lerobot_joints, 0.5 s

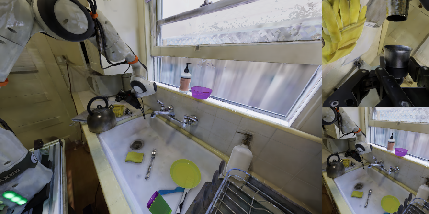R joints 6 39 8 -102 58 100 -86, 482 347 173, -49 79 -38, -64 -3 77, 39. Camera 239 -460 499, 58 67 -46, 76 -65 1
{"j1.pos": 6.5, "j2.pos": 38.6, "j3.pos": 7.9, "j4.pos": -102.3, "j5.pos": 58.3, "j6.pos": 100.0, "j7.pos": -86.5, "grip.pos": 44}

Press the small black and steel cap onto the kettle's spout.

{"j1.pos": 5.9, "j2.pos": 40.7, "j3.pos": 9.6, "j4.pos": -101.9, "j5.pos": 59.3, "j6.pos": 98.4, "j7.pos": -89.1, "grip.pos": 0}
